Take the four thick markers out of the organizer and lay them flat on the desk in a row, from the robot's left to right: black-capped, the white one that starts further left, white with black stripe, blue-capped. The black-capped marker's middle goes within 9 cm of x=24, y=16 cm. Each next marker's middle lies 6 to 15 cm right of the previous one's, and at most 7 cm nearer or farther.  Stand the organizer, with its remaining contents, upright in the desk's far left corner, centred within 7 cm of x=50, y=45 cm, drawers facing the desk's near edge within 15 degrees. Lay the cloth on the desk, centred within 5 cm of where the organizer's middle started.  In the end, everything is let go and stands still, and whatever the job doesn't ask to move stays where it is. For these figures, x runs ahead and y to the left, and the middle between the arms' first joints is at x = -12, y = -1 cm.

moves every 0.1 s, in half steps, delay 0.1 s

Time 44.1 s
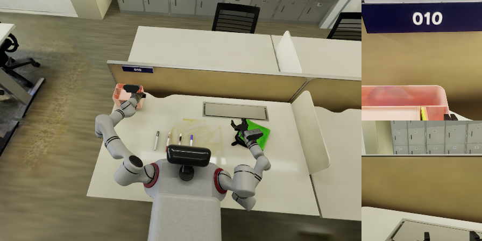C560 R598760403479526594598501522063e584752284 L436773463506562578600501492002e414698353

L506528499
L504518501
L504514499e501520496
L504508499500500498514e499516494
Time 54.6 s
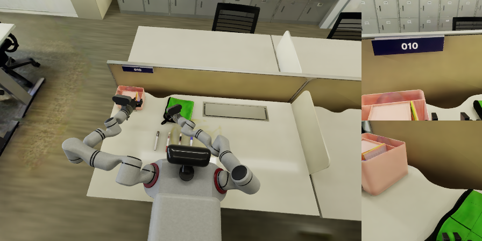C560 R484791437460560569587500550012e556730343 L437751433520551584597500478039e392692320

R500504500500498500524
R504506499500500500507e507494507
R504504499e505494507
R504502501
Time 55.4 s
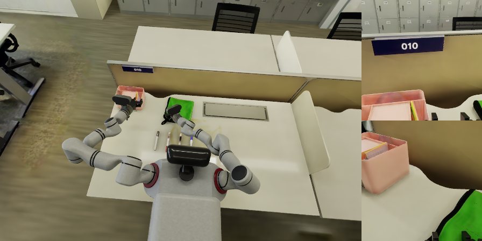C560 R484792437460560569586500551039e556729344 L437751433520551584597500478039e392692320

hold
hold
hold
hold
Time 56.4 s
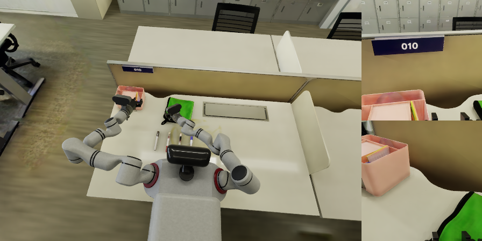C560 R484788436459560569586500551039e558729344 L437751433520551584597500478039e392692320

R543444470498506498500e567484520
R568446461495510495500
R580454451495512495500
R584460447496512497500
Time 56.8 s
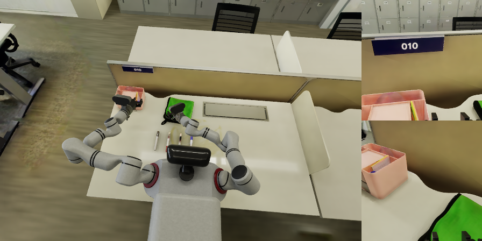C560 R492776428463562569588501547039e570727347 L437751433520551584597500478039e392692320

R584462445496512497500e564488500
R584462447493512495505e559482503
R571466457495510495505
R558472464496510499500
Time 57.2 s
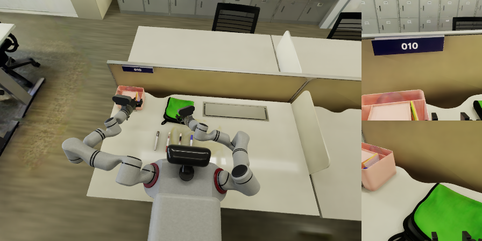C560 R507768416470565569592500540042e582726346 L437751433520551584597500478039e392692320

R537482473
R524488485500504498500
R513494492
R502496498
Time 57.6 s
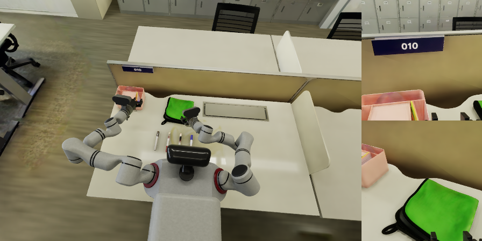C560 R515765411473567569593499537043e586725346 L437751433520551584597500478039e392692320

hold
Re504492503
Re504492503
R498496500
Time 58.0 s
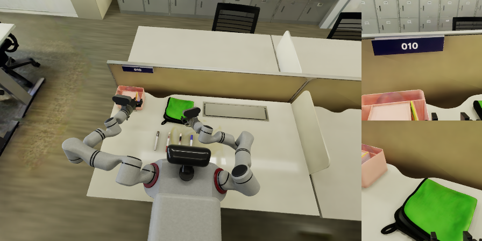C560 R515765411474567569593499536043e587725346 L437751433520551584597500478039e392692320

hold
hold
hold
hold
hold
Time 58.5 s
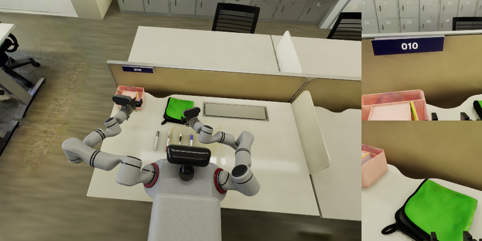C560 R515764411473567569593499536043e587724346 L437751433520551584597500478039e392692320

hold
hold
hold
hold
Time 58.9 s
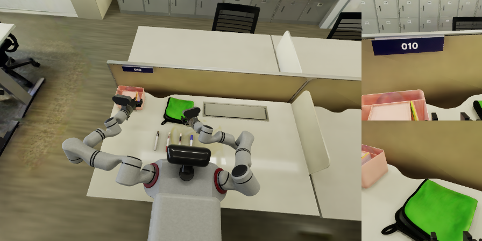C560 R515764411473567570593499536043e587724346 L437751433520551584597500478039e392692320

hold
hold
hold
hold
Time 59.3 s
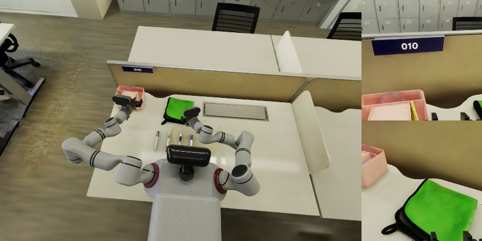C560 R515764411473567569593499536043e587724346 L437751433520551584597500478039e392692320

hold
hold
hold
hold
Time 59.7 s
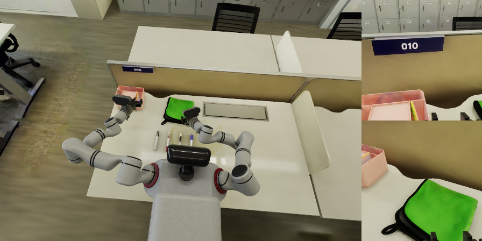C560 R515764411473567569593499536043e587724346 L437751433520551584597500478039e392692320

done
